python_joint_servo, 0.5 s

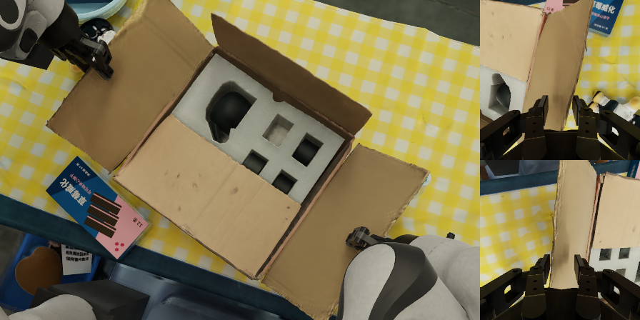R joints -20 -39 13 -159 33 117 119, 344 -219 272, 9 35 -93, 16 92 36, 32. L joints -29 -7 42 -126 -14 111 155, 471 304 280, -9 -33 -94, 0 94 -33, 32. Camera 248 -42 1102, 19 7 -98, 35 -94 0
right.servo_j([-0.352, -0.685, 0.220, -2.767, 0.581, 2.046, 2.071])
right.gripper.move(0.032)
left.servo_j([-0.499, -0.120, 0.733, -2.197, -0.247, 1.932, 2.700])
left.gripper.move(0.032)

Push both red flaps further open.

right.servo_j([-0.359, -0.694, 0.208, -2.766, 0.541, 2.036, 2.070])
left.servo_j([-0.497, -0.102, 0.732, -2.190, -0.257, 1.936, 2.705])
